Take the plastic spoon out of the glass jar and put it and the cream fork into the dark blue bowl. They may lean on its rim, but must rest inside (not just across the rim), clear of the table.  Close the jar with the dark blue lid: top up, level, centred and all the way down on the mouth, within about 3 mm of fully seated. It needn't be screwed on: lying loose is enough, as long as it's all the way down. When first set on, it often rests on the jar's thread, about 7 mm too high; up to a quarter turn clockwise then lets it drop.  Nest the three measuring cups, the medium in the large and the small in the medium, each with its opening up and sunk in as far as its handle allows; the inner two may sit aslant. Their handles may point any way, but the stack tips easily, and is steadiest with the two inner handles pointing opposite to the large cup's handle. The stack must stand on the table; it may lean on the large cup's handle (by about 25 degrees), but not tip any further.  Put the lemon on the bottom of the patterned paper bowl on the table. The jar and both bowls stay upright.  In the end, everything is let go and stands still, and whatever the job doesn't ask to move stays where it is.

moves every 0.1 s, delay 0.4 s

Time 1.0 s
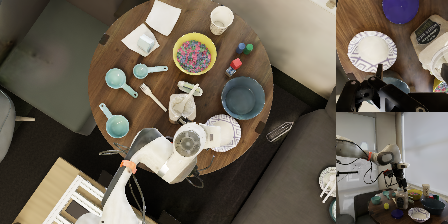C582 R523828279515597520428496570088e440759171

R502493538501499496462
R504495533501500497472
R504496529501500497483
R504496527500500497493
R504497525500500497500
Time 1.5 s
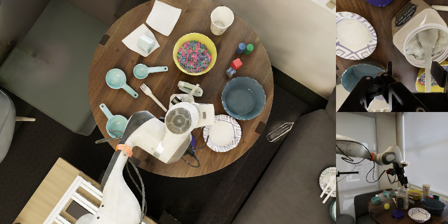C582 R519826296517596523425497567058e444758179

R504497523500500497500
R504497521501501497500
R505497519501501497500
R504497518
R504497517
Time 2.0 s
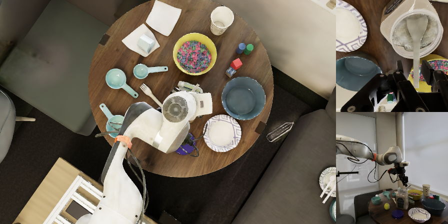C582 R518826304518596523424498565035e447759184

R504497516
R505497513
R505497510
R506497508
R505497507
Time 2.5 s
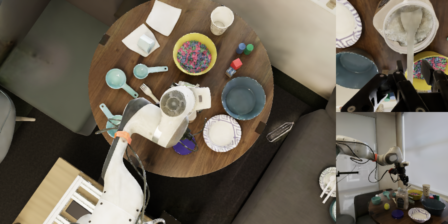C582 R517826308518595524424498565035e448759187

R504497507
R502498505
R501499503
hold
hold
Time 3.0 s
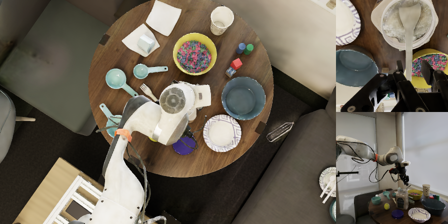C582 R518825310520595524424499565035e449759188

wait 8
R502507501
R503513503
R503515503
R504518504
R504517504
R504516503
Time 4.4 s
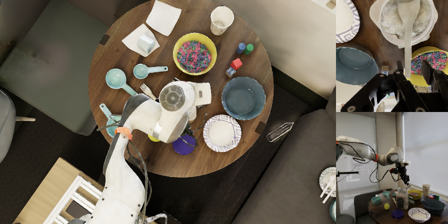C582 R519825311520595524425500566035e449759189

R504514502
R504514502
R504513501
R505513501
R504511500
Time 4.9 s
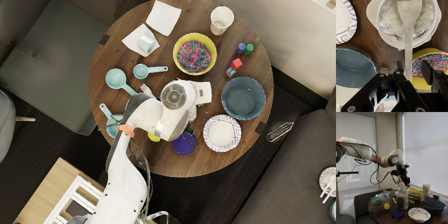C582 R520830313520595524424500565035e451760191

R504508500
R503506499
R503504498
R503503498
R503503498
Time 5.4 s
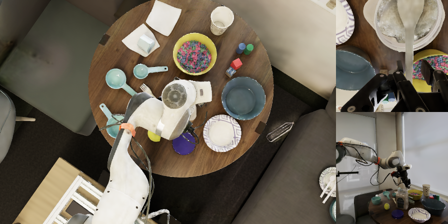C582 R520833314520595524424500565035e451760193

R503503498
R502503498
R501502499
hold
hold
hold
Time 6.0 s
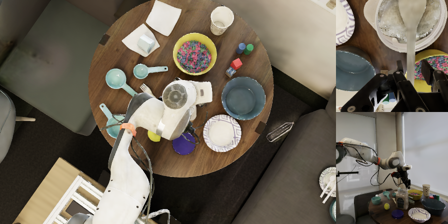C582 R521834314520595524424500566035e452760193

hold
R500499500500499500464
R500499500500499500464
R500499500500499500468
R500499500500499500479
R500499500500499500488
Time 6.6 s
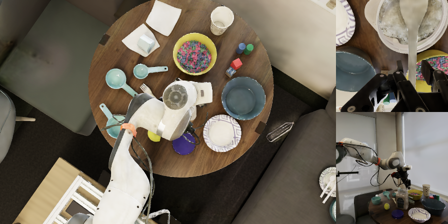C582 R521834314520595524425500566032e452760193

R500499500500499500488
R500499500500499500488
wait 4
R503497503
R506495507
R508492510
R510491513
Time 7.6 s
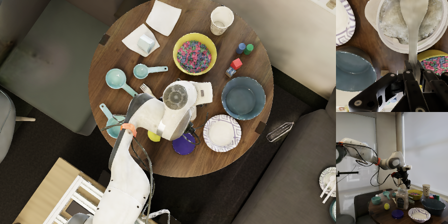C582 R521834314520595524424500565012e452760193

R509483513
R508475512
R506461510
R506450509
R504461507
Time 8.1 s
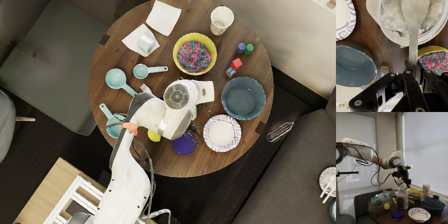C582 R523832315521594526424500565012e452760193

R502477507
R500494506498500502490
R499504505497500502490
R498506504497500503490
R498504504498500502490
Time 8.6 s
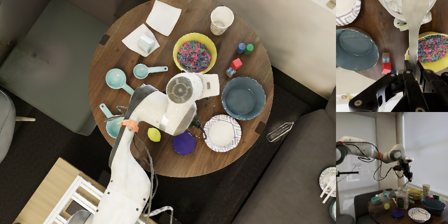C582 R525817318522594526424500565012e453761195

R498501504
R498500503
R498499501
R498499500
R498499500
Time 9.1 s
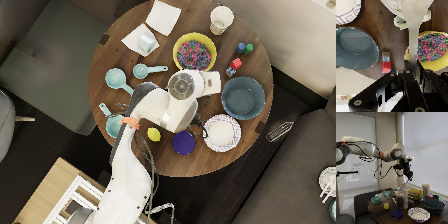C582 R526817318522594525424500565012e454761196

hold
hold
hold
hold
hold
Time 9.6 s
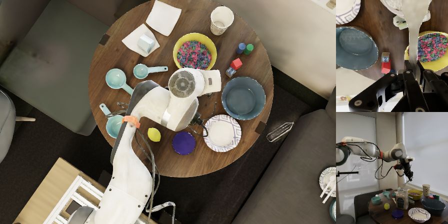C582 R526817319521595524424500565012e455762198

R514500500499501501490
R529499501
R543501503
R553504505499499501490
R551507506
R549514508498499501490
R547518508
R542520508498499501490
R542523508
R543525507498499501490
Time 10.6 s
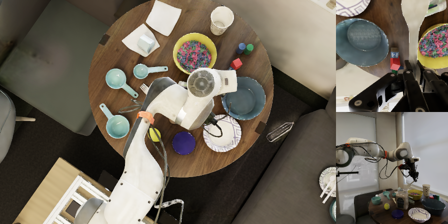C582 R539818319520595523425500566012e460764203

R540524506
R541526506
R542527507499499501490
R540525507
R542526507
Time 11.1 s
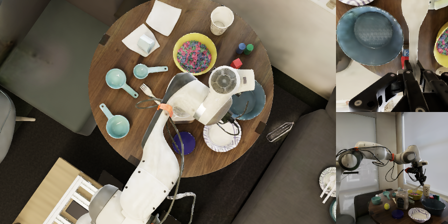C582 R553826320519596521425500566012e468769210

R543528507499499500490
R541526507
R537531509
R531534509
R526533509
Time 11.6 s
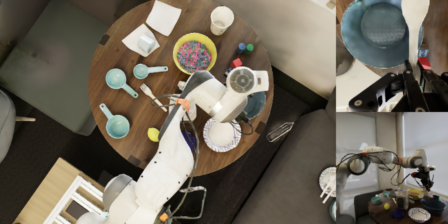C582 R565837321516597519424500566012e476776217

R520523509
R516519508
R514515507
R512514507
R512514506
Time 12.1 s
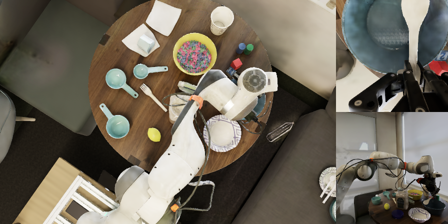C582 R574850322515597517424500565012e483783222

R511513505
R511511504
R510510504
R510509503
R510509503
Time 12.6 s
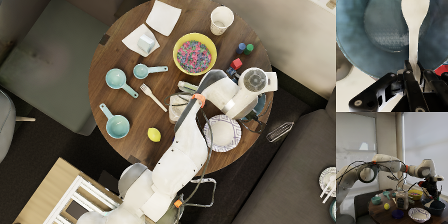C582 R576856324515597517424500565012e485786224

R509508502
R509505502
R508502501
R508500501
R508500501
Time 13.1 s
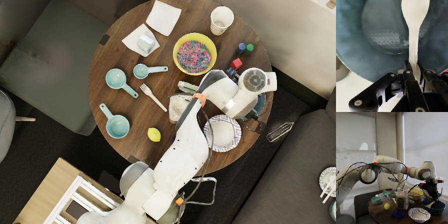C582 R577860325515597517424500565012e486788225

R508500501501499498515
R506500500501499499515
R504501500500500499515
R502500501500500499506
hold
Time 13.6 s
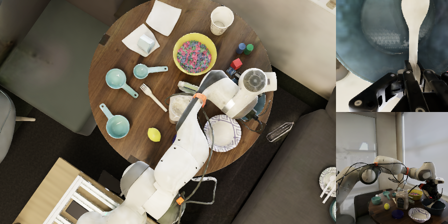C582 R577861325515597517424500565012e486788225

hold
hold
hold
hold
hold
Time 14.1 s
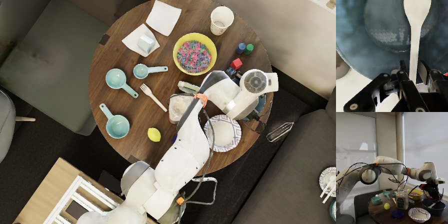C582 R579861325516597518424501565027e486789225

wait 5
R497487498500501500500
R494473497500502501500
R479471497499510501500
R464472496498517503500
R461480495497517503500
R455486494496519503500
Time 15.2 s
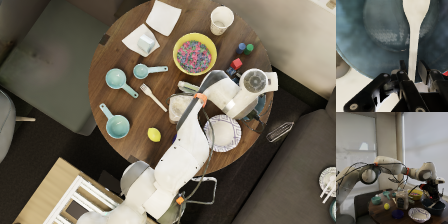C582 R579860326517597519424501565027e486788225

R452490491495522504500
R460494488496519503500
R457493488496521503511
R454493488496522503511
R460494487496520503507
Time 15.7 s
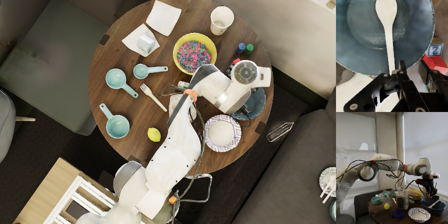C582 R568852329518597516437499577027e480785226

R456493489496521503500
R454493489496523504500
R461495489496520503500
R458495490496521503500
R456495490496522503500
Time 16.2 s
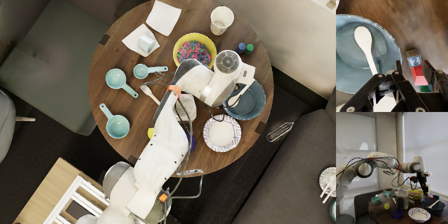C582 R555849331517598511454498589038e474781226

R462496489497519502500
R458496489497520502500
R455497489497522503500
R461498487497520503500
R458499487497521503500
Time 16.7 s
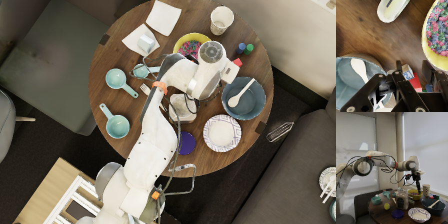C582 R541847333514599506476498597038e469779227

R455500486497523503500
R461501485497520503500
R457502483498521503500
R454504480498522504500
R460504479498520504500
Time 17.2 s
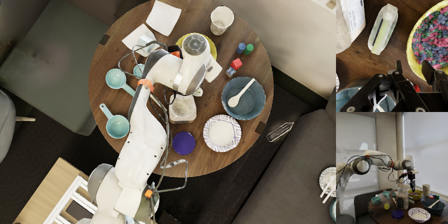C582 R527847335512599502498498600038e464777226

R456506475499521504500
R454508472499522505500
R459508473500520505500
R457510470501521505500
R456513468502522505500
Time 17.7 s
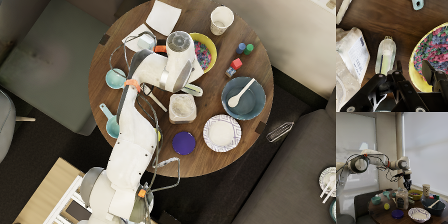C582 R513848335510600499521499598038e460775225

R462512470502519504500
R462514467502520504500
R463514466502520504500
R465514467502520504500
R472511472502515504500
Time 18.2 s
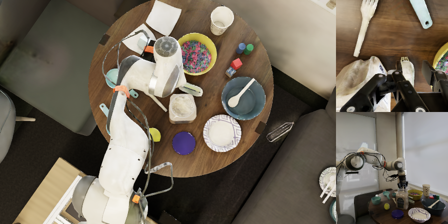C582 R500851329506600497545500589038e456770218

R475510474502513503500
R478510476502511503500
R479510478502511503500
R480510479502510503500
R482509481502509503500
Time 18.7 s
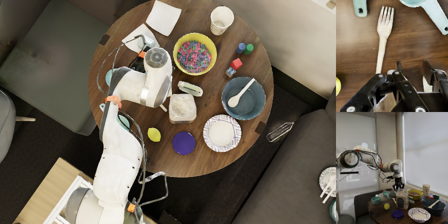C582 R492855323504600497560500580038e453766212

R483508482502508503500
R483507483502507503500
R483507483501507503500
R484506484501507502500
R486504487501505502500
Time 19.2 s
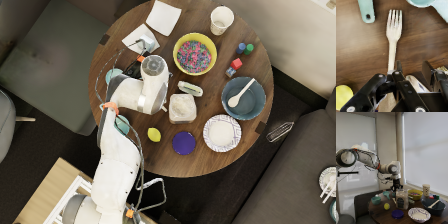C582 R488858319502600498567500574038e452764208

R487503489501504502500
R489502490501503502500
R489501490501503502500
R489501491501503502500
R491501491
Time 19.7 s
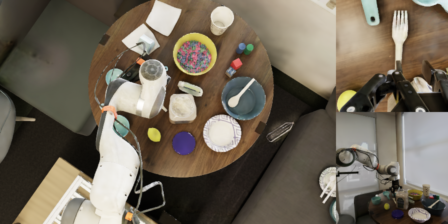C582 R487860317502600499571500570038e451763206

R493500494
R496500497
R498500499
hold
R501501502
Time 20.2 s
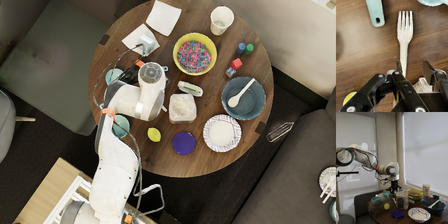C582 R485860315500600500573500569038e451763204

R502501502
R502501502
R502501502
R502501502
R502501502
R501501502
R501501502
R501501502
R501511502
R501519502
